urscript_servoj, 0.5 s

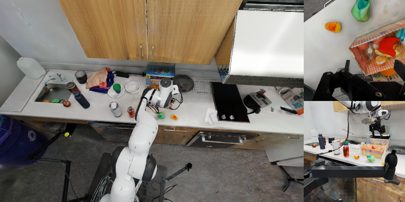R joints 2 29 -3 -77 0 123 13, 776 -8 425, 27 -2 -96, 21 98 4, 88. Camera 188 -96 1340, 49 18 -85, 36 -93 1
servoj([0.0298, 0.5007, -0.0443, -1.3420, -0.0078, 2.1398, 0.2251])
rq_move(0)

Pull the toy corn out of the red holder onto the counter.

servoj([0.0316, 0.4889, -0.0456, -1.3522, -0.0079, 2.1360, 0.2269])
